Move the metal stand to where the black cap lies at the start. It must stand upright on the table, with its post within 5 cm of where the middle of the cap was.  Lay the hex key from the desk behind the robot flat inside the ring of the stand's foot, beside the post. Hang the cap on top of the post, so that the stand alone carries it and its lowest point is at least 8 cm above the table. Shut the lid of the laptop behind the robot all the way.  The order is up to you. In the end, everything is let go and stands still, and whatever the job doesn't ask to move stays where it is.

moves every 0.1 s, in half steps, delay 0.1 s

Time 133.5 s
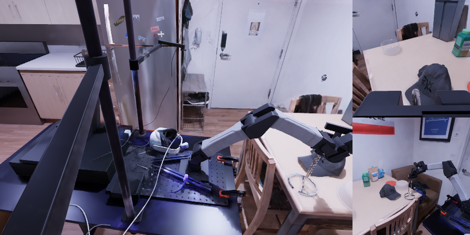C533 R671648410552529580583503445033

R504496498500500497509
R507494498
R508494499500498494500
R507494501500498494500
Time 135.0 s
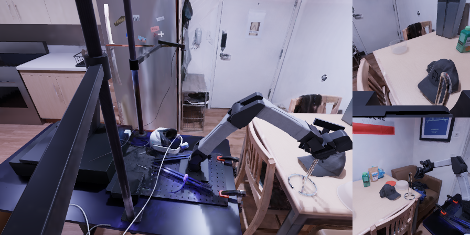C533 R650639409552530580583506444043

R476492537494508495500
R472496534493508496500
R468496536493510499500
R452496546493510499500
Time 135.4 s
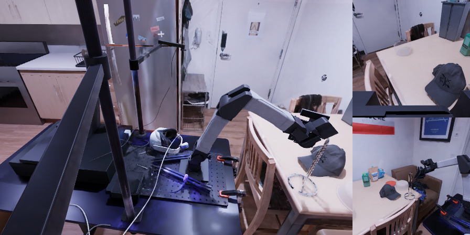C533 R643636416554532578582504442043

R466494539494506498500
R467490538494506498500
R464494535493506499500
R446502543495504503500
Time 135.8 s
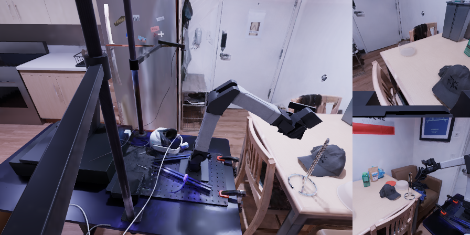C533 R635633424554533577581502442043

R458502535495502503500
R458500535495500503500
R454504534493500505500
R436510542493500508500
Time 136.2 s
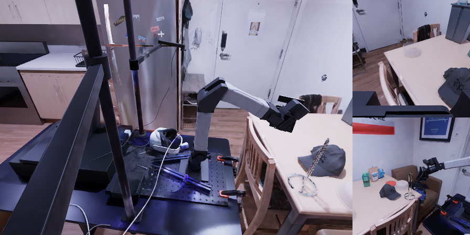C533 R627629431554533577582499443043

R446514535496500510500
R444514533495498512506
R441516531492496515506
R426520539493494517500
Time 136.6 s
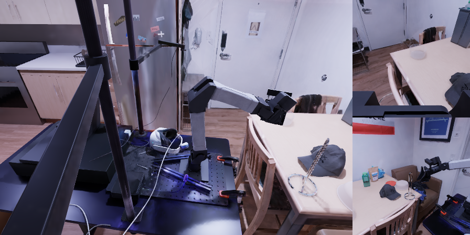C533 R619625438551534579584496447049

R438524531494496516500
R437524530494494516500
R435524528491494516500
R423524536490490518500
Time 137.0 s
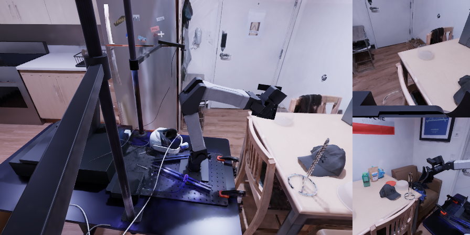C533 R609622445547536581587496452049

R437524530491492516500
R437522527491492516507
R435526526490492518507
R423524533487488518500
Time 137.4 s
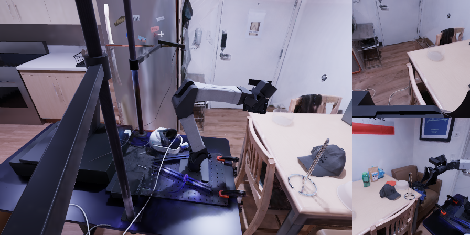C533 R599619451540538584591496459056

R438524525488492516500
R439522524488492516500
R438520525488492516500
R428512533487488515500
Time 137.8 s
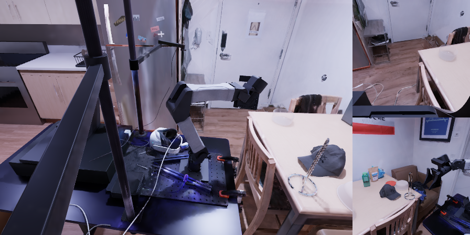C533 R589618457533541585594497466056

R444510525489492512500
R446504522489492509500
R445498523489490509500
R434494533489486506500
